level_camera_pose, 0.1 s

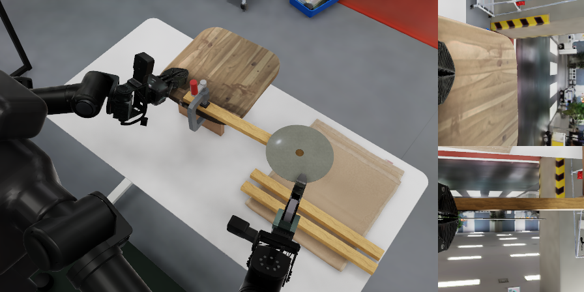R 206 1039 573, 39 -1 92, 0 -100 -2, 2. L -113 1060 951, 61 33 72, 77 0 -64, 0. Camera 1270, -1 84 54, 100 1 0
R551760393539499592500400498002 L472765488561533572577500436000

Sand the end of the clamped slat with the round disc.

R563759386542497591510401492000 L472766487560534572577500436000
